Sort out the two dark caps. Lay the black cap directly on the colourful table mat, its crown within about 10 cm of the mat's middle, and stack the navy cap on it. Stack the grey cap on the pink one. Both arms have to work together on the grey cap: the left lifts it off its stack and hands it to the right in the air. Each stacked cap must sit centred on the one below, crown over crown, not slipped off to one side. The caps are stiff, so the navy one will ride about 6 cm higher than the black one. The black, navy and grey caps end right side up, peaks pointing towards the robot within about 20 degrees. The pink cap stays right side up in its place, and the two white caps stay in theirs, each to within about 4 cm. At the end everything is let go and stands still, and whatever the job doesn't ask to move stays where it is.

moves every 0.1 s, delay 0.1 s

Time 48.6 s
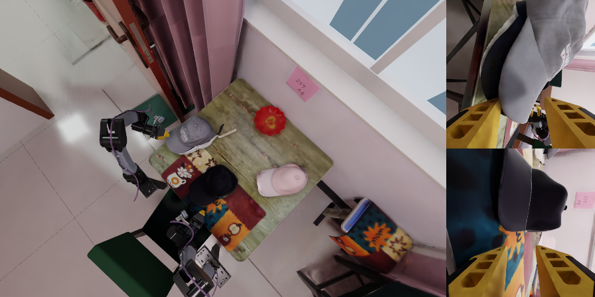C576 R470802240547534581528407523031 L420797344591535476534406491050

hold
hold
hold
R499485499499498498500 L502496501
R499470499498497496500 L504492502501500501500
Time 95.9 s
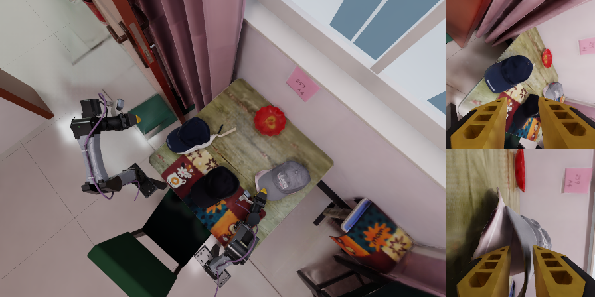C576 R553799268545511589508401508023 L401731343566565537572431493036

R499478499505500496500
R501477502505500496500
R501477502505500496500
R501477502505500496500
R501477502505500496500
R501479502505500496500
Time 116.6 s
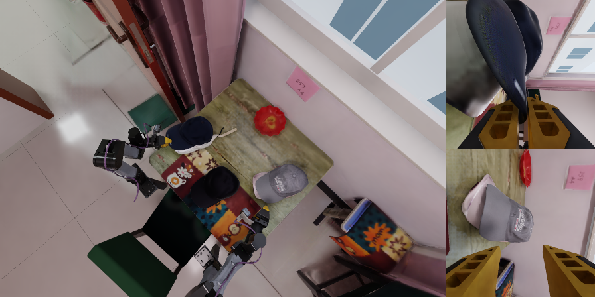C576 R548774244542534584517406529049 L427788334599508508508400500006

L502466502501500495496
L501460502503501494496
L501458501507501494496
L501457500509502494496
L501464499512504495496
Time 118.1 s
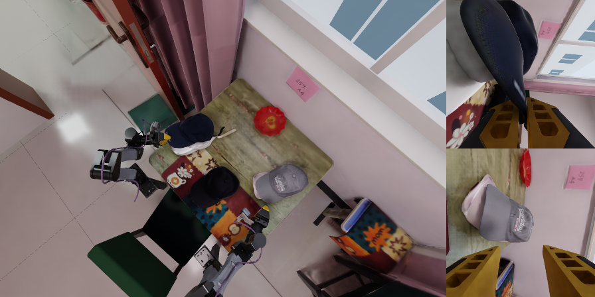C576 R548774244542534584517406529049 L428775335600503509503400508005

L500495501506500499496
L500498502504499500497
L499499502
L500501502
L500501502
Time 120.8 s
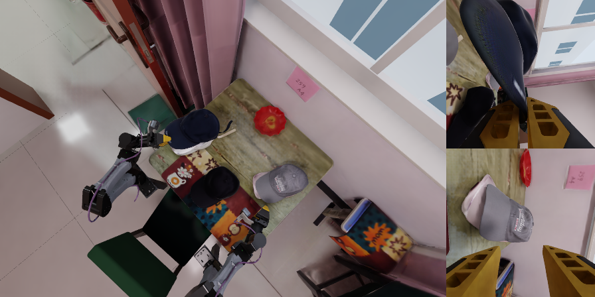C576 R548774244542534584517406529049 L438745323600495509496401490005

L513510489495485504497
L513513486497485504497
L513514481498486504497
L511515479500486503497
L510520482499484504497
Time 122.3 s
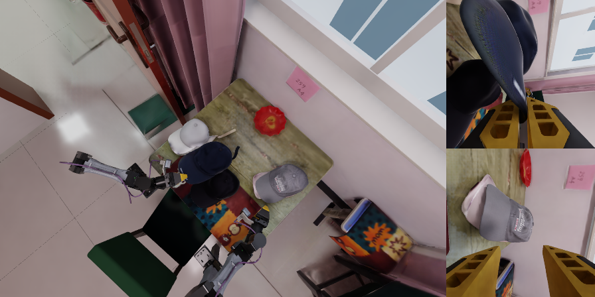C576 R548774244542534584517406529049 L456757280597510524514402484005

L515471483497490489497
L519470471496492489497
L515478478496494492497
L514483480496493493497
L514484478496492492497
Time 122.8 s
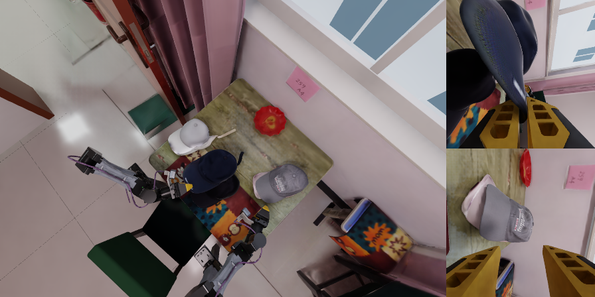C576 R548774244542534584517406529049 L462755270595508529514403482005

L519486469496494493497
L518493467496495494497
L515494473496494494497
L513496477496494494497
L508496486496495495497
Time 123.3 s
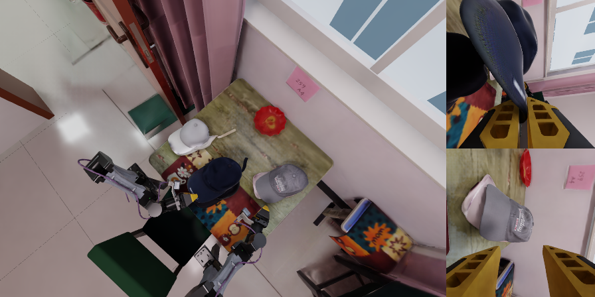C576 R548774244542534584517406529049 L469754257595506532512403482005

L505500491496496495497
L504503493496496496497
L505507491497497496497
L505508490498498497497
L504506491497498496497
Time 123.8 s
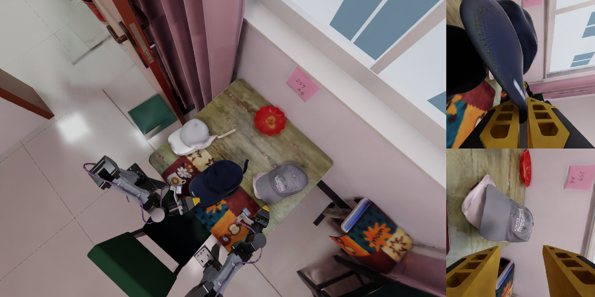C576 R548774244542534584517406529049 L471757254594505535512402482005

L503502493497498496497
L502503495498498497497
L501505496498499497497
L501507496498499497497
L501509496
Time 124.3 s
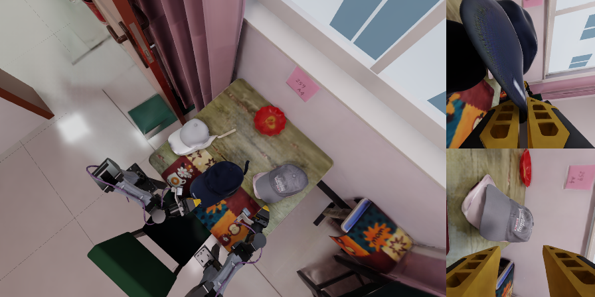C576 R548774244542534584517406529049 L472758253593503535509402484005

L500509497
L499509498
L498509498
L498509498
L498510498
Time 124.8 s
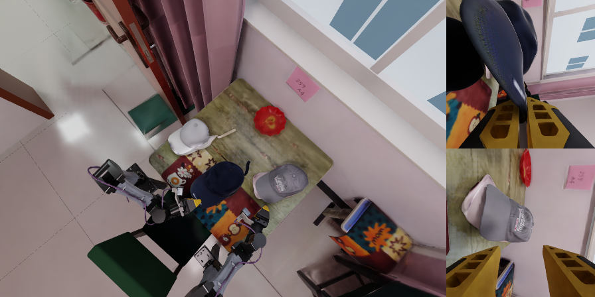C576 R548774244542534584517406529049 L472757252593502536507401486005

L499511498
L499510499
L499507500
L499503501
hold
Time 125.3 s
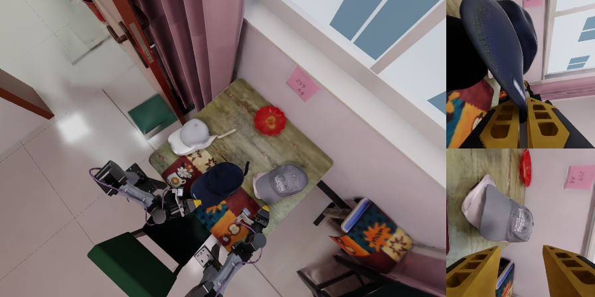C576 R548774244542534584517406529049 L472760252593502536508401485005

hold
hold
hold
L499509498
L498518496
L498525495
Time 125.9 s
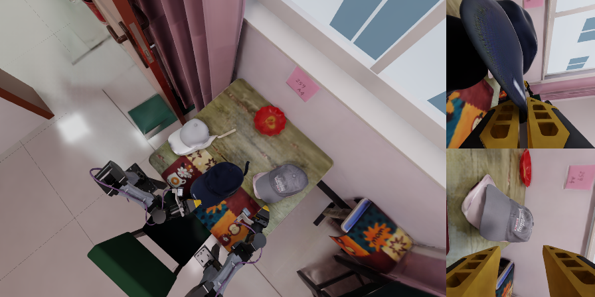C576 R548774244542534584517406529049 L472761252593502536508401485005

L498524496
L498515498
L498509499498500497497
L499507500497500497497
L499507500498500498497
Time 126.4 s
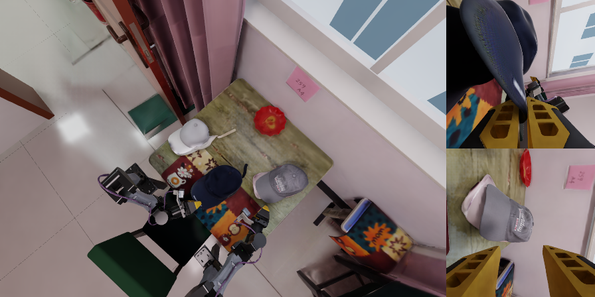C576 R548774244542534584517406529049 L471771250593503535510402483005

L500507500
L500506499
L500506499
L499507500
L499507500
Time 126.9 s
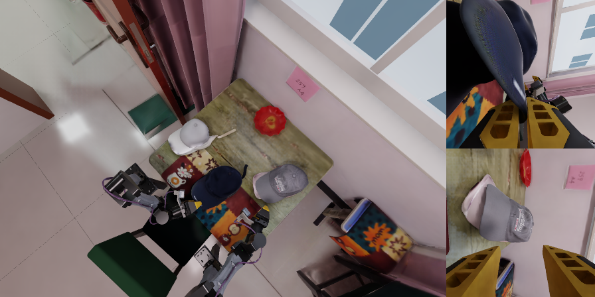C576 R548774244542534584517406529049 L471775250594503535509402483005

L499505500
L499504500
L499503500
L499502500
L500502499
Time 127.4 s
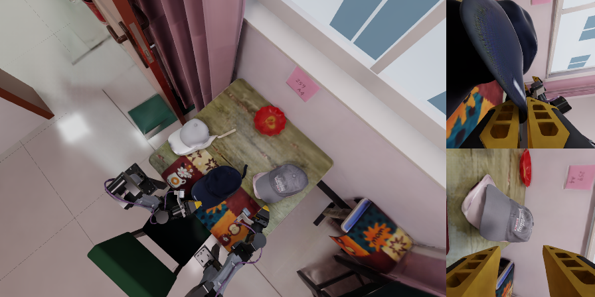C576 R548774244542534584517406529049 L471776250593502536508402484005

L500502499
L500502500
L500502500
L500502500
L500502500
L500502500
L500502500
L500502500
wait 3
L500506500499500500509
L500511500
L500518500499500501500
L500520501498500501500
L500522500497500502500
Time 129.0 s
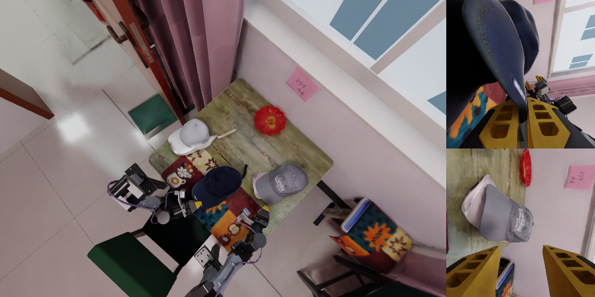C576 R548774244542534584517406529049 L471780250593503536509402484006

L500523500497500502500
L500517500497500501509
L500516500
L500516500498501501500
L500518500
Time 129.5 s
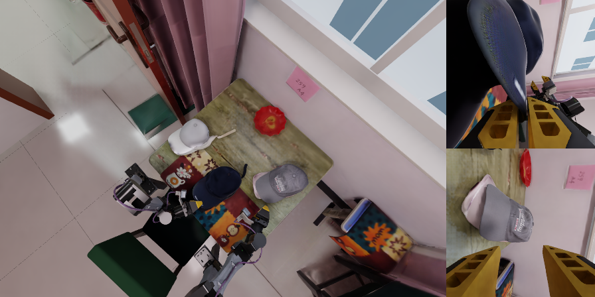C576 R548774244542534584517406529049 L471786250593505537511401486007

L500516500
L501517501500501504500
L501518501500501504500
L501521501501501505500
L501523501501501505509
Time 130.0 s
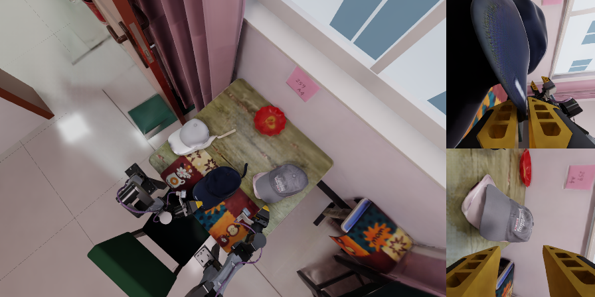C576 R548774244542534584517406529049 L471788250593504536508401490008

L501521501502501506500
L501521501503501506500
L501519501503501506500
L501518501504501506500
L501517501504501506500
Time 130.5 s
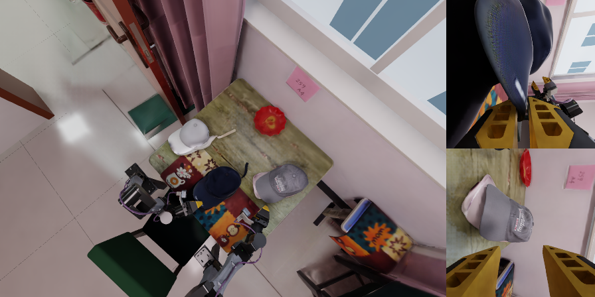C576 R548774244542534584517406529049 L470790250593505536508401493009

L501517501505501506509
L501516501505501506500
L501516501505501506500
L501513501505501506500
L501511501505501506500
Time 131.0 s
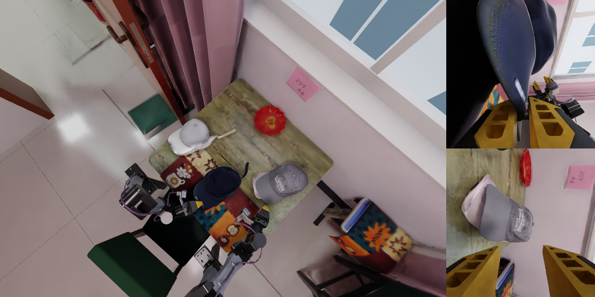C576 R548774244542534584517406529049 L470792250593505536508401494011

L501510500505501505500
L500509500505501505500
L500507501504501504500
L500506501504501504509
L500505501503500503500
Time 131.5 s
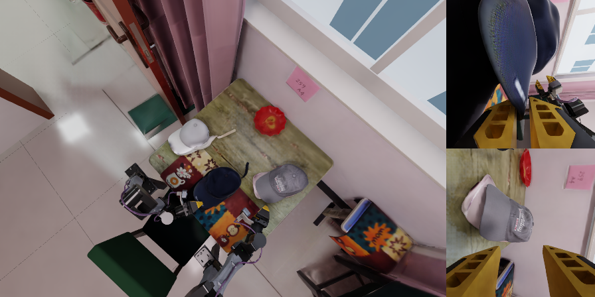C576 R548774244542534584517406529049 L470793250593507535511401491011

L500502501
hold
L501494501498499497500
L501492501497499496500
L501492500497500496500
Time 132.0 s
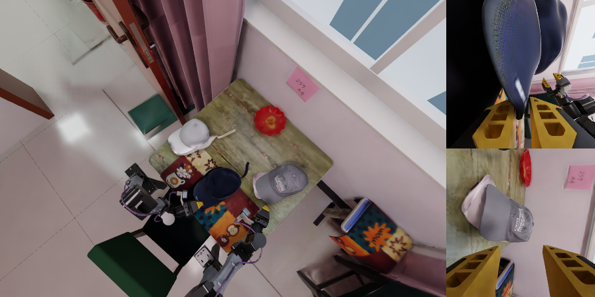C576 R548774244542534584517406529049 L470796250593510535516402486013

L501492500497500496500
L501493500497500497500
L501493500497500497514
L501493500497500497500
L501493499497500496496
L501493498497500496490
L501493498496500496495
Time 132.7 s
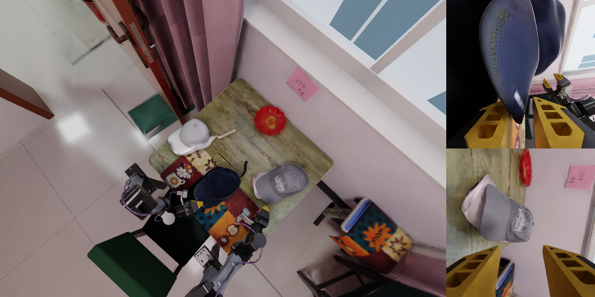C576 R548774244542534584517406529049 L470796250593510535516402486018

L501494498497500497500
L500495498497500498500
L500496498
L499497498498500499513
L498497497498500499513
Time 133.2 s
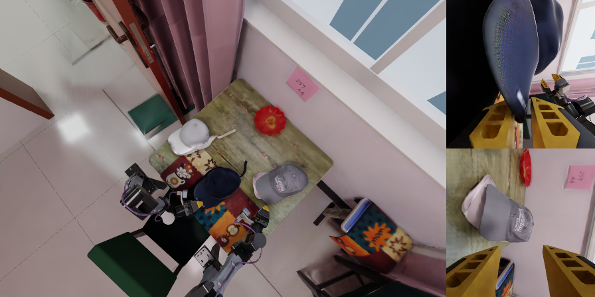C576 R548774244542534584517406529049 L470796250593509535515402487019

L490499493498500499512
L482500490498499499505
L474497486497500499512
L470493487496500499510
L469482490493500499521
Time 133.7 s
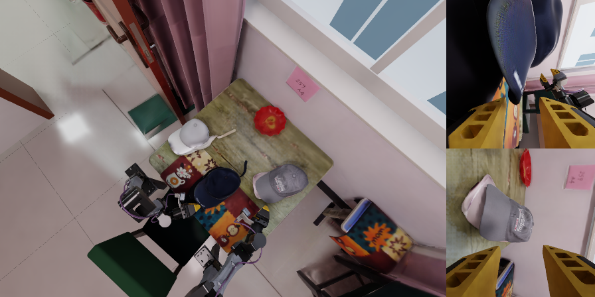C576 R548774244542534584517406529049 L466796245595510531514402488040

L470472492490501499516
L474472494490501499510
L477480497493501501500
L485496502499499503500
L490503506502498503500
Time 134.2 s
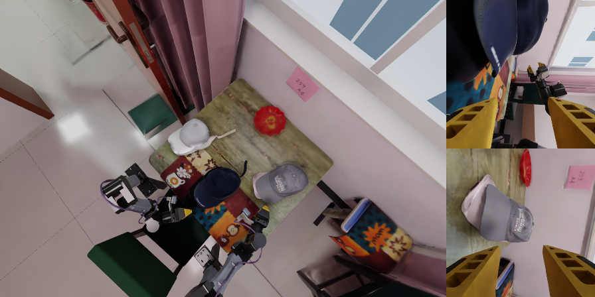C576 R548774244542534584517406529049 L457785239597510523509400503060

L494506508504497503500
L494504507503497502500
L495502506503497502500
L495501505503497501500
L496499504502498501500
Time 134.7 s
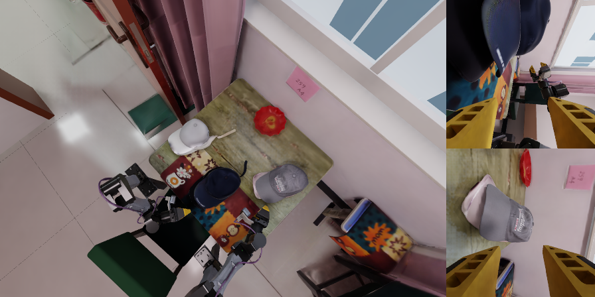C576 R548774244542534584517406529049 L455786240596512524512401502060

L497498503
L499498502
L499500501
hold
hold
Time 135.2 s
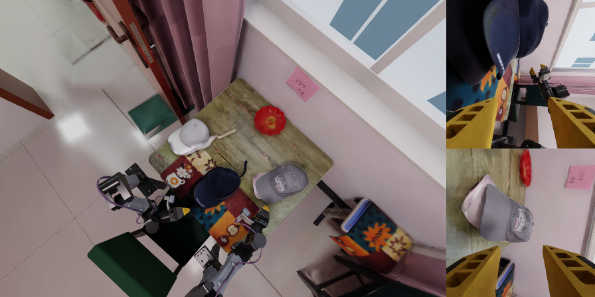C576 R548774244542534584517406529049 L455786241596512526512401501060

hold
hold
hold
hold
hold
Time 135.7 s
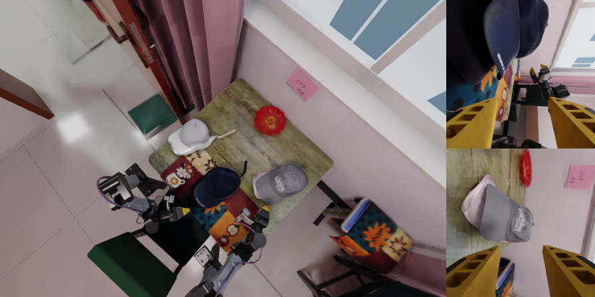C576 R548774244542534584517406529049 L454786241596512526512401500060

hold
hold
hold
hold
hold
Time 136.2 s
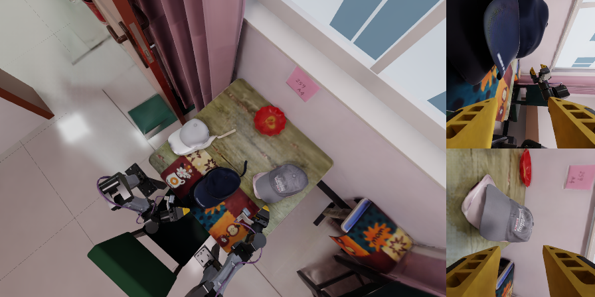C576 R548774244542534584517406529049 L454786241596512526512401500060

hold
hold
hold
hold
hold
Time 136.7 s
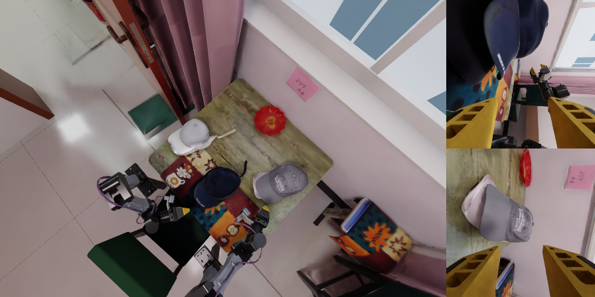C576 R548774244542534584517406529049 L454786241596512526512401500060

done
